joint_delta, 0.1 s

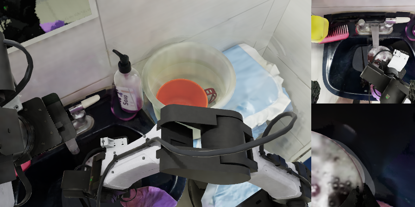R joints 57 132 78 -38 27 80, 272 46 44, 36 -28 -89, -41 -90 12, 5. L joints -17 78 100 -85 -8 -14, 275 175 421, 46 1 -89, -1 -100 -2, 94. Camera 26 97 825, 42 -26 -87, -52 -85 0

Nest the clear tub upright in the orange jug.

R501468511490524506495
